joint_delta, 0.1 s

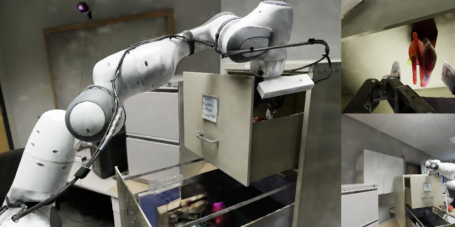R joints -22 25 -33 -54 35 84 -87, 560 -401 597, 35 14 -92, -63 77 -12, 65. Camera -182 -556 795, 81 54 -23, 55 -84 -3

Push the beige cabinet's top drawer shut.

R443467517432612511450499
